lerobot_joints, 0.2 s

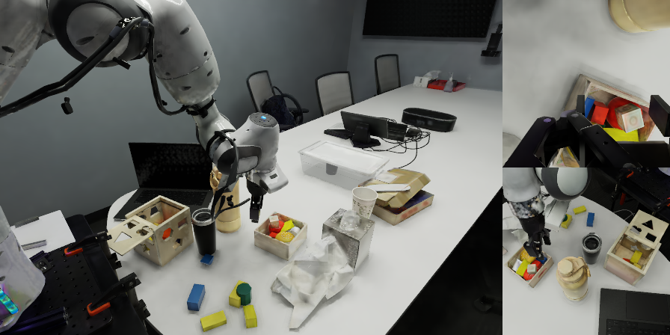R joints -30 45 21 -113 -3 160 37, 618 -51 131, 13 23 -96, 75 61 25, 66. Camera 116 -632 675, 57 69 -45, 76 -65 -2
{"j1.pos": -30.4, "j2.pos": 45.1, "j3.pos": 21.3, "j4.pos": -112.8, "j5.pos": -3.4, "j6.pos": 159.8, "j7.pos": 36.6, "grip.pos": 75}

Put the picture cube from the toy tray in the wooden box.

{"j1.pos": -28.0, "j2.pos": 52.2, "j3.pos": 19.6, "j4.pos": -101.0, "j5.pos": -3.8, "j6.pos": 155.9, "j7.pos": 36.5, "grip.pos": 74}
